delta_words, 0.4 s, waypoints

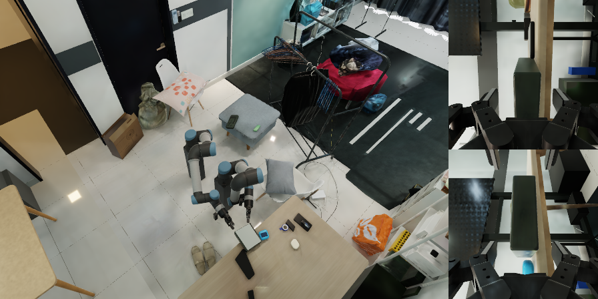R 190 1956 771, -7 0 -100, 0 100 0, 70. L 67 1953 716, 57 -1 -82, 0 100 -1, 70. Camera 2728, 0 80 60, 100 0 0

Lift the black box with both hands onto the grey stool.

R left 5 down 1 near 58 tipaway 0 open 1 L right 34 down 3 near 47 tipaway 0 open 1
